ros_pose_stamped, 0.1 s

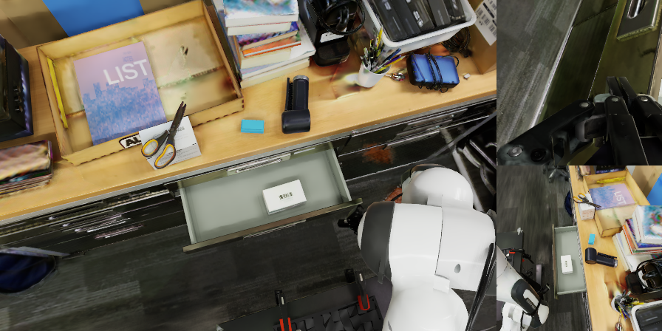R 376 -105 176, 26 69 -67, 71 33 62, 5. Camera 268 210 1340, 29 -6 -95, -23 -97 0
pose: {position: {x: 0.3763, y: -0.1047, z: 0.1764}, orientation: {x: -0.417, y: -0.815, z: -0.401, w: 0.044}}
gripper: {position: 0.0049}

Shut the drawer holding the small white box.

pose: {position: {x: 0.3889, y: -0.0945, z: 0.1466}, orientation: {x: -0.389, y: -0.825, z: -0.410, w: 0.020}}
gripper: {position: 0.0000}
